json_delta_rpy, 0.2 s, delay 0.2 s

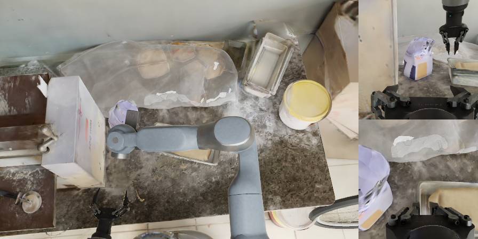R 517 43 117, 38 -25 -89, -30 -94 13, 20. L 306 200 105, 95 -17 -24, -17 -99 2, 103. Camera 75 -48 1272, 39 -2 -92, -8 -100 -1

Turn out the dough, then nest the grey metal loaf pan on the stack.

{"right": {"position": {"x": 0.4, "y": 4.4, "z": -0.8}}}
